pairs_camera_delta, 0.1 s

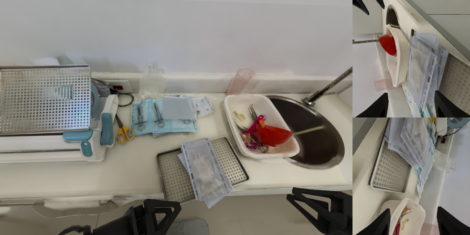R 293 193 305, -73 -24 64, -29 -74 -61, 49. L -11 206 275, 84 -4 55, -40 65 65, 49. Camera 480, 3 -57 -82

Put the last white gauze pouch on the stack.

R: grip=+1 | L: position x=+0 y=-11 z=-14 rotation rx=+0.5 ry=-0.4 rz=+0.6 grip=+1
